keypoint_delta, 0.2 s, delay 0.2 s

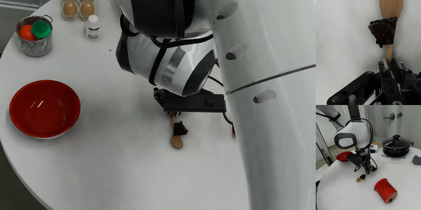R 169 847 578, 1 100 -1, -100 1 -5, 9. Camera 862, 12 81 57, 99 -15 0

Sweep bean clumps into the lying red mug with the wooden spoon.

R553500515489500505506500504
